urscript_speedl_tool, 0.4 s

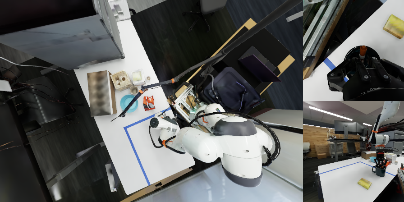R 154 998 -175, 40 90 -16, -37 0 -93, 26. Camera 1081, 0 100 4, 100 0 0

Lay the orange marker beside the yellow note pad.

speedl(in_tool([0.000, -0.002, 0.001, 0.00, 0.00, 0.00]), a=5)
rq_move(189)
